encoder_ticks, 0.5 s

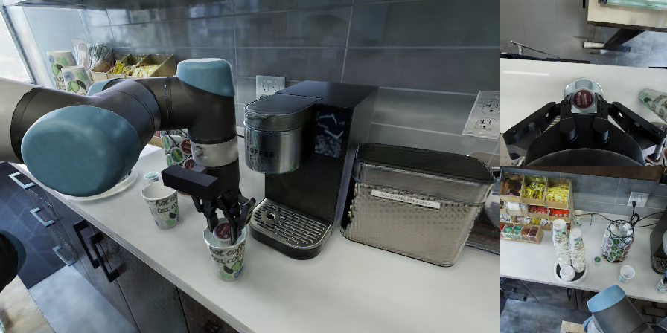R joints -229 -87 105 -107 -90 126, 427 -283 124, 0 0 -100, -9 100 0, 43. Camera 169 -544 457, 71 52 -48, 58 -81 -3
-554,1053,3237,828,1023,3485,43

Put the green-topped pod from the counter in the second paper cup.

-554,1049,3225,846,1024,3485,58
